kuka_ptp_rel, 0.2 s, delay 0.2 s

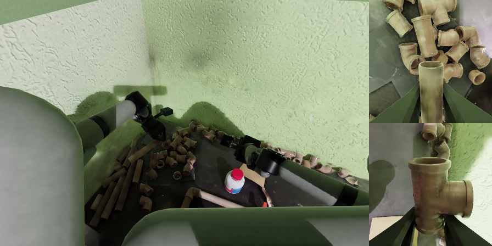R joints -1 52 -38 -125 -18 51 -8, 488 -176 111, 67 4 -74, 68 -41 60, 34. L joints -36 31 -41 -77 11 54 -53, 544 162 116, 0 -38 -93, -75 -61 25, 25. Torso joints 706. Base. Camera 65 58 694, 70 0 -71, -1 -100 -1

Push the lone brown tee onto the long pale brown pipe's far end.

R: PTP_REL {A1 -3.70, A2 -4.26, A3 -3.85, A4 4.78, A5 -5.12, A6 -1.81, A7 -1.32}
R: GRIP(0.0)
L: PTP_REL {A1 -1.23, A2 -1.62, A3 -1.13, A4 3.30, A5 -2.97, A6 -3.94, A7 -4.71}
L: GRIP(0.0)
